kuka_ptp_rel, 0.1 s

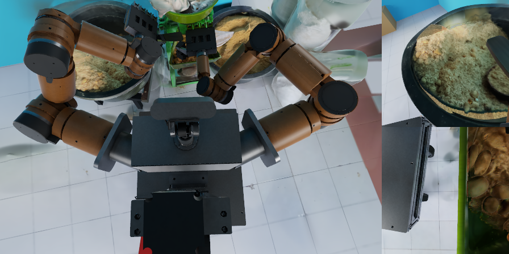R joints -1 103 145 86 27 -109 -47, 418 -29 611, -2 14 -99, -82 57 9, 9, tips -97 -82 140, -84 -93 129, -53 -102 133, -37 -90 42, -19 -109 35. L joints -74 102 -155 103 -90 -85 95, 450 207 665, -5 47 -88, 89 42 18, 25, tips -94 78 145, -101 119 143, -61 115 141, -37 91 42, -18 109 36. Camera -221 -20 1591, 25 0 -97, -3 -100 -1

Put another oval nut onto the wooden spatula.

R: PTP_REL {A1 0.05, A2 -0.05, A3 -0.18, A4 0.53, A5 -0.19, A6 -0.57, A7 0.70}
R: GRIP(8.1)
L: GRIP(23.0)
